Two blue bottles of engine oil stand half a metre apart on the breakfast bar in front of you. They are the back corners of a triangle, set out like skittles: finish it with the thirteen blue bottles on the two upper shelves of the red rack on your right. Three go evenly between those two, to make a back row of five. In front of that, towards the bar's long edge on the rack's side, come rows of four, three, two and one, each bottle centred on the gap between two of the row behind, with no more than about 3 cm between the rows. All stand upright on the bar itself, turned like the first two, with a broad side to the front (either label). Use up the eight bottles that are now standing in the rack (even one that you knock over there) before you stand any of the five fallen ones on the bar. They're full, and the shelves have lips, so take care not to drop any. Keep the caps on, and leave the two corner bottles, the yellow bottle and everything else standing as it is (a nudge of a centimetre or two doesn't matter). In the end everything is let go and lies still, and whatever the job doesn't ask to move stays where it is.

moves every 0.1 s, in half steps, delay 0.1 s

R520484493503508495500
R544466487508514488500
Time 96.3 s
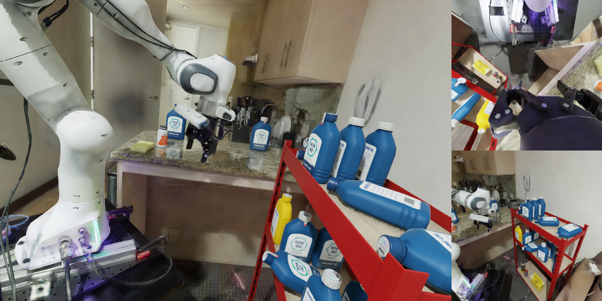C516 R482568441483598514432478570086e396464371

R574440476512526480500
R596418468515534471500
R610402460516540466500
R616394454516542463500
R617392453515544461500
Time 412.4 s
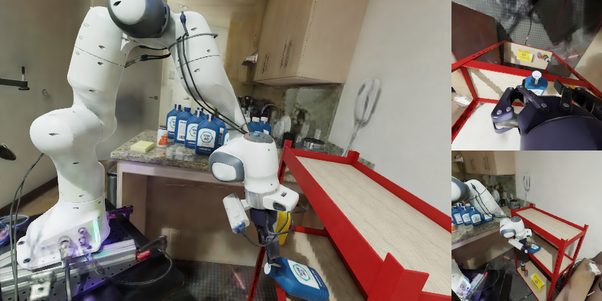C516 R548612380527596505485499599074e451472392

R530566498
R536564496
R537552495
R536546493
R535540494
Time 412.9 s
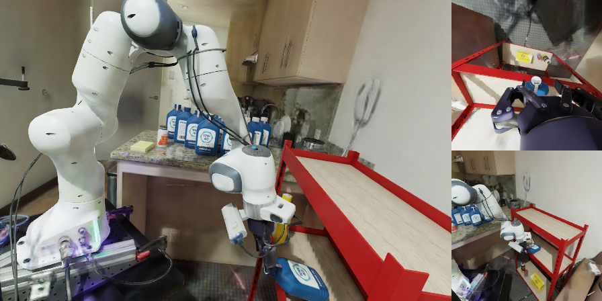C516 R548620381527596505485499599074e457476391

R535538494
R533536496
R530534495
R529534494
R527534495
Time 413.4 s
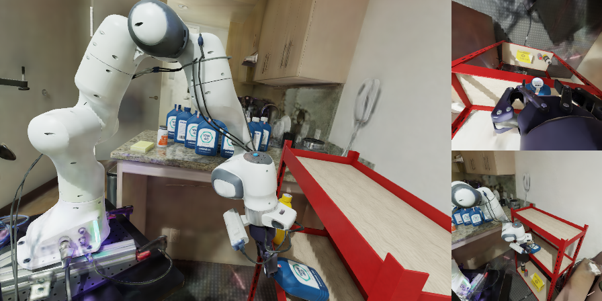C516 R550624381527596505485499599074e460478391

R527532495
R527528495
R526522496
R525518495
R523516496
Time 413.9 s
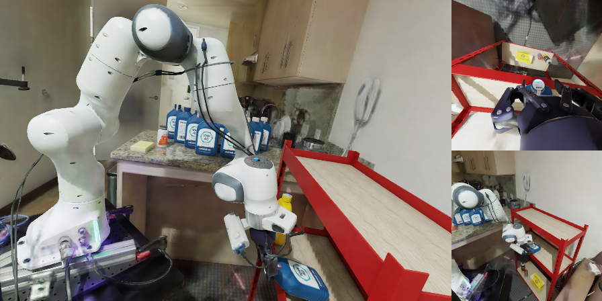C516 R551627381526596505485499599074e463480390

R522516495499500496460
R522516495499500496460
R517516496499500496460
R513512497500502497460
R507508499499500498460
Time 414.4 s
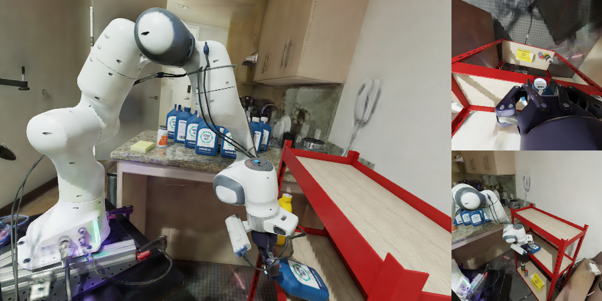C516 R553628380528596504486500599048e464482389

R503500500500500500460
R500496500500500500462
R498496501500500500462
R498496501500500500462
R498496501
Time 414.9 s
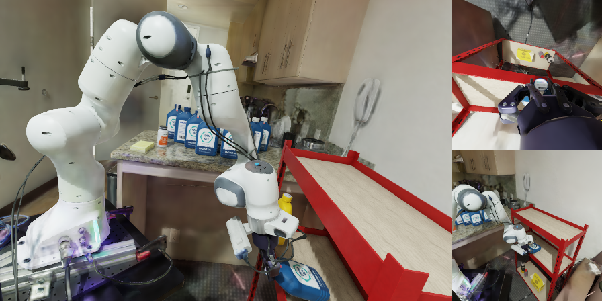C516 R553629380529596504486500599038e465482389

R498496501
R498496501
R498496501
R498496501
R498496501
R498496501
R498496501
R498496501
R498496501
R498496501
R498496501
R498496501
R498496501
R498496501
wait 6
R497482500500502497490
R498466501500502494490
R500444503502502490490
R501426504503504485490
R508414504503504482490
R513410500502502477490
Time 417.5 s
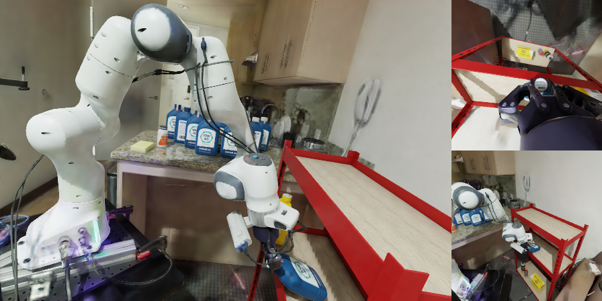C516 R554623381532594505487499599038e461479389

R521410498502502477490
R530414495501502476490
R542422494499504474490
R552428493499504474490
R552430493499506477490
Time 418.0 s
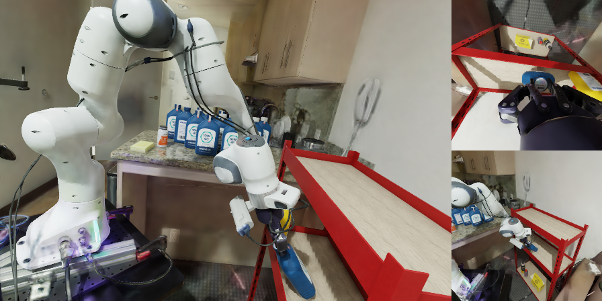C516 R559607383546589506489499599038e453474386

R550426491499506477490
R542416491500508482490
R533404490500508484490
R525396486500510487490
R518390493499510490490
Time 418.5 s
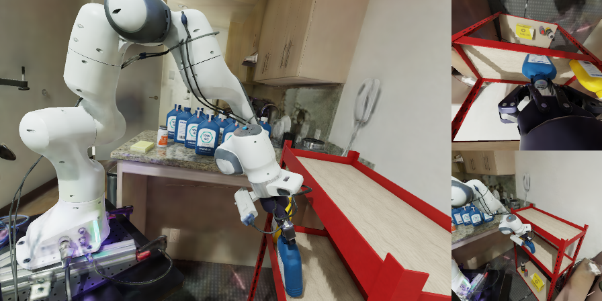C516 R564596383553585504493500600037e449471387

R512412498501508492490
R506436500500506494490
R504462499
R505478493
R509484489
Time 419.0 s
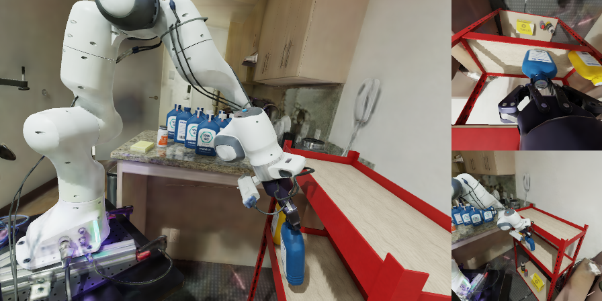C516 R564587384555584503495500600037e442467391

R512484490
R514482491
R512484495
R512488498
R508494501
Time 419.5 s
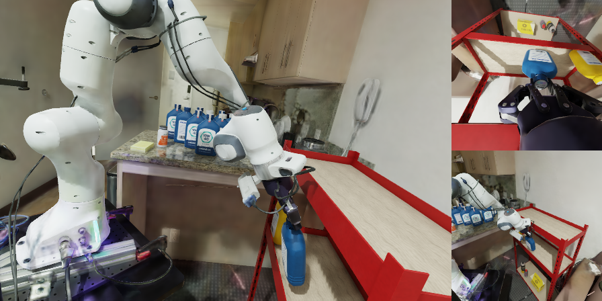C516 R564586383555583502496500600037e442467391

R507498499
R506502500
R506504500
R504504499
R503504500
R503504500
R502504499
R490488522500490506490
R475470545498482510490
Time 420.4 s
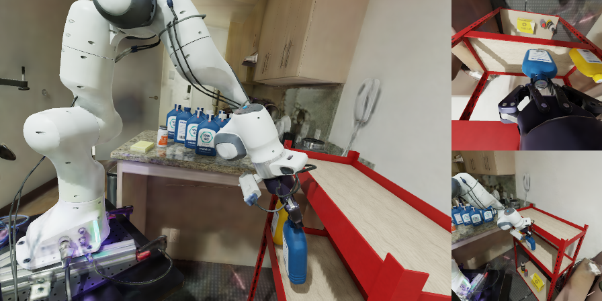C516 R565585383555583502496500600037e441467391

R455444574497470515490
R436420598497464518490
R420402612494458518490
R409396619494456518490
R402400617492454515490
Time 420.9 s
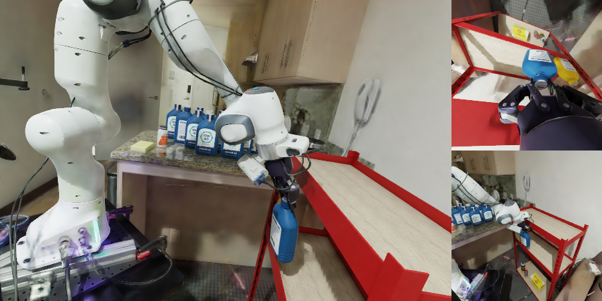C516 R560576397545589511475501597037e431464394

R401406615492454515490
R404410615491450511490
R408414614489446509490
R415414614491444505490
R421414614494442502490
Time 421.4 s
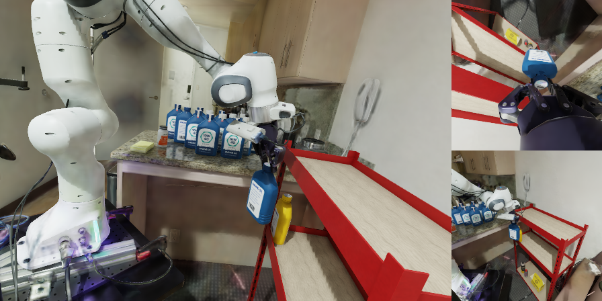C516 R545559419532593518447502585037e413461397

R430416612499442498490
R435418612502440496490
R443428606505444493490
R448436599508448494490
R456446587509456495490
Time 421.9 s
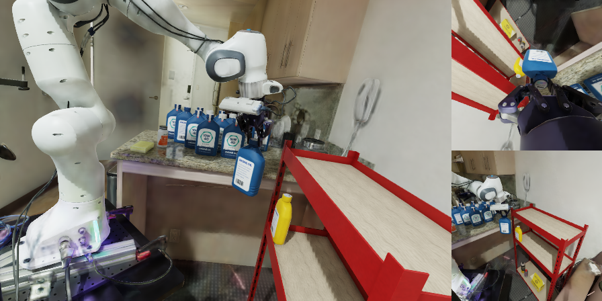C516 R533545438526594524422505563037e402461397

R456452584509458498490
R457456586509458498490
R459458587509458498490
R457460591507458499490
R454462594507458499490
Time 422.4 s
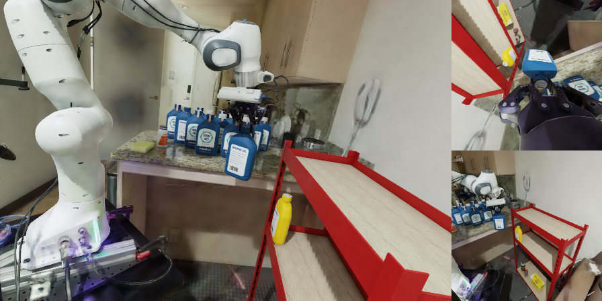C516 R525537452520593531409506542037e399461396

R452462595506458500490
R452466598506458500490e515498490
R452468601503458500490e520498493
R453472603501460502490
R455478601498460501490
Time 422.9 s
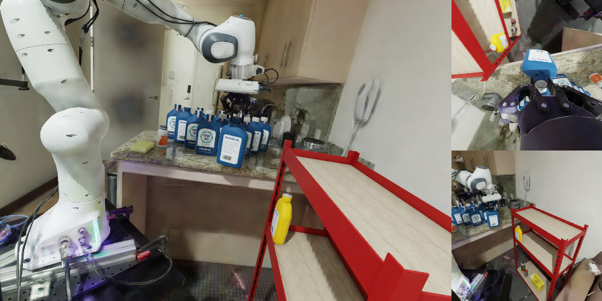C516 R516532467513593534402507520037e399461395

R459484600496460501490
R464490596496460501490
R468498598496464501490
R470504601496466501490
R479508586496472501490
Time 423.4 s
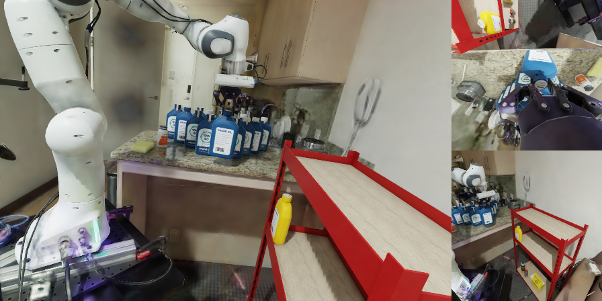C516 R507529483507594533400507499037e402461396

R488518581498480501490
R497524574500486503490
R503528566501490502490
R507532554501494502490
R509534545
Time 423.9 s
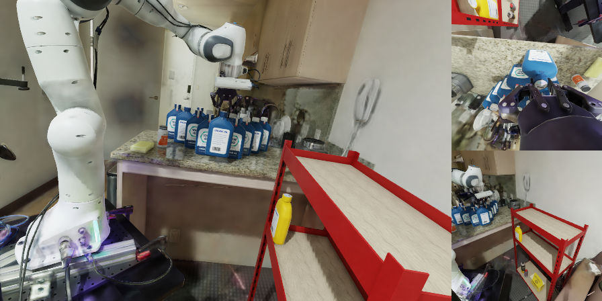C516 R503533494503595531401507489037e407461399

R508532535
R507528530
R506520526
R504518523
R501520520
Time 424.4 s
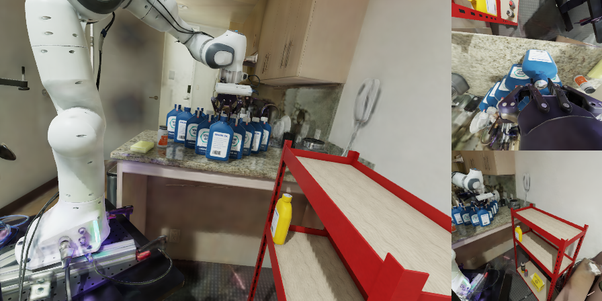C516 R504538496502595530401506488037e411461401

R500522518
R499526517
R499524517
R497518515
R497512515
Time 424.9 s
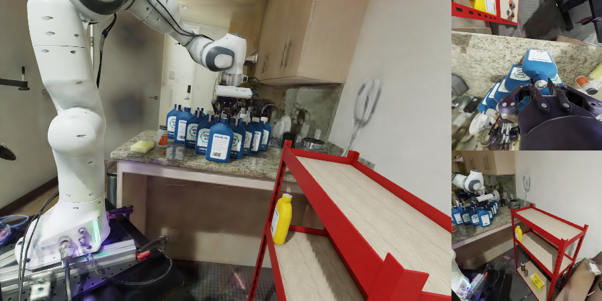C516 R505540497502595530401506488037e412461401

R497510515
R497510515
R497510515
R498510513
R496508508
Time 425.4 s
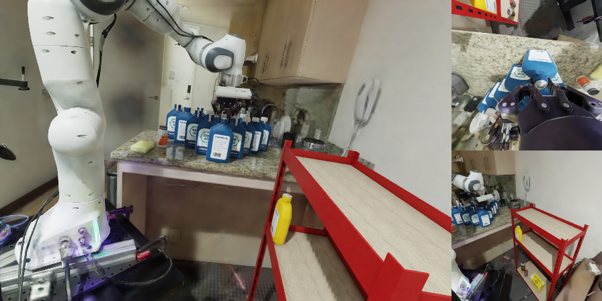C516 R505540498503595531401507488037e412461401

R498508504
R498508501
R498508501
R498508501
R498508501
R498508501
R497508500
R497508500
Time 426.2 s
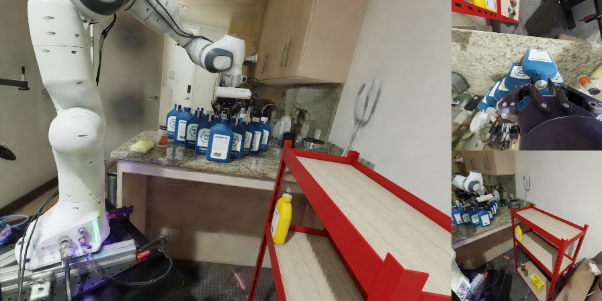C516 R505540499503595532401507488037e412461401

R497508500
R497508500
R497506500500500500537
R497506500500500500537
R497504500500500500537
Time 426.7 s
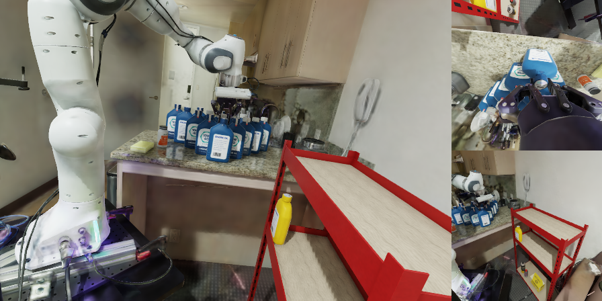C516 R505540499503595532401507489040e412461401

R497498497498498501530
R500470487499500498521
R500446482499500498513
R498416470
R495394460
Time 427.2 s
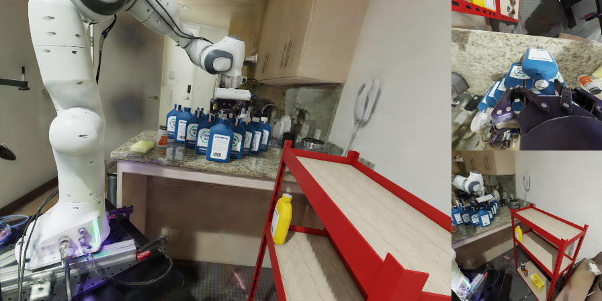C516 R505540499503594533401507489073e412461401

R492380447
R491378440
R492382431
R493386427
R494390424
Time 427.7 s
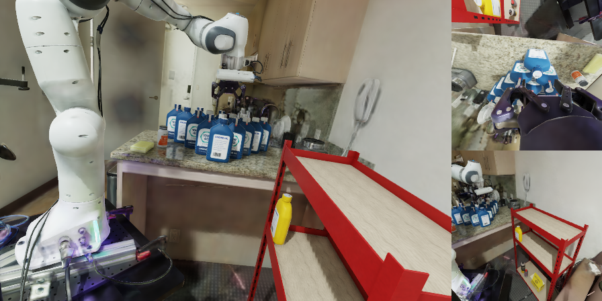C516 R504520491504594534401507490074e406461397

R495392423496496501500
R496420440494494500500
R497448456494494500500
R495474473494494500500
R495486478494494500500
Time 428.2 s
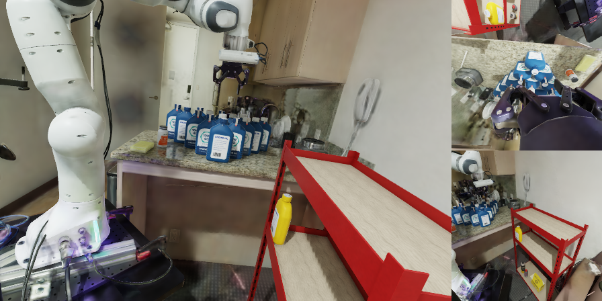C516 R504508484504594534401507491074e403461395

R496488480494494500500
R496488480494496500500
R497488481494496500500
R498488486
R499492490
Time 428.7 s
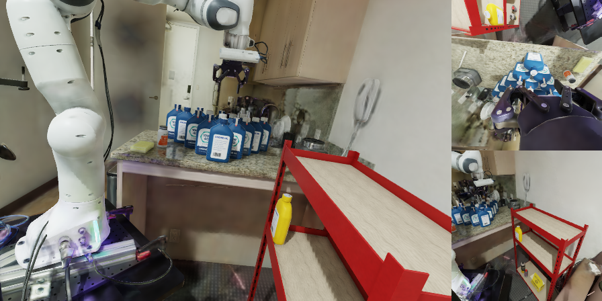C516 R504507482502594533401506488074e403461395

R499498496
R502502499
R500502500
hold
hold
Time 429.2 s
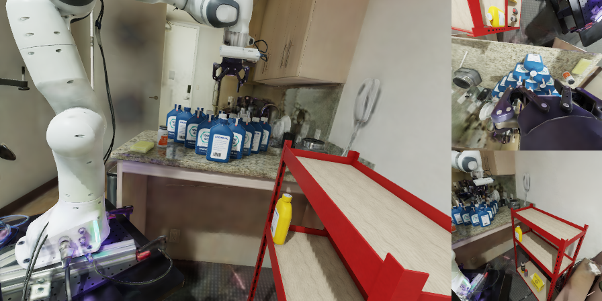C516 R504507482503595532401507488074e403461395

hold
hold
hold
hold
hold
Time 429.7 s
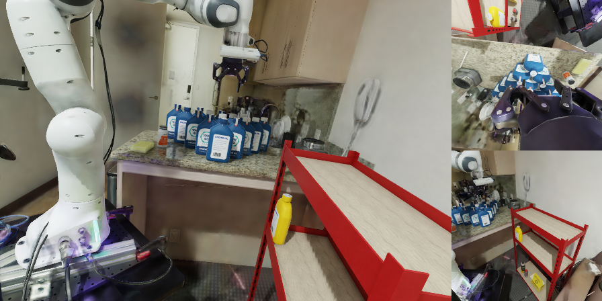C516 R504507482503595532401507488074e403461395

hold
hold
hold
hold
hold
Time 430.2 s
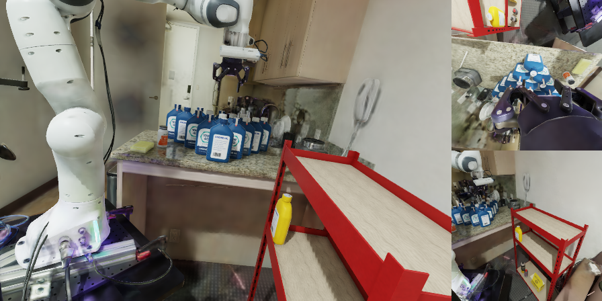C516 R504507482503595532401507488074e403461395

done
